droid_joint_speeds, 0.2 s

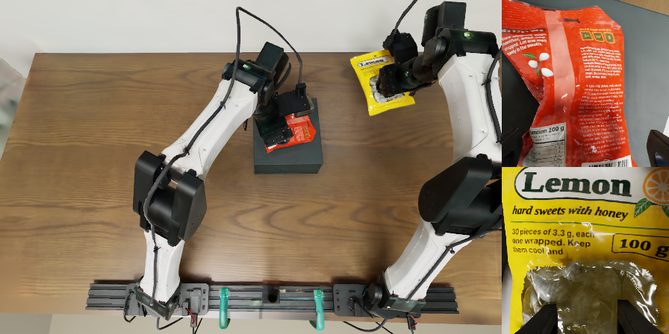R joints -6 122 118 -65 -10 -19, 498 -284 187, 38 11 -92, 26 -97 -1, 34. L joints -28 125 115 -65 17 44, 407 -23 142, 8 -37 -93, -96 -28 3, 80. Camera 68 35 794, 34 2 -94, 1 -100 -2

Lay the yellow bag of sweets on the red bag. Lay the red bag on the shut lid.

[0.20, -0.17, -0.15, -0.03, -0.02, -0.08, 0.74, 0.02, -0.02, 0.28, -0.29, 0.01, 0.05, 0.00]
